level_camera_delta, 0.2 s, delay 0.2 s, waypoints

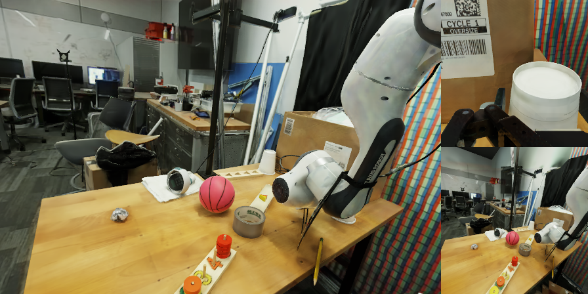R 485 341 663, 87 22 44, 45 1 -89, 74. Camera 418, 3 30 95, 99 -10 0

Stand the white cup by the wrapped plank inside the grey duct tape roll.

R500500501499500500499
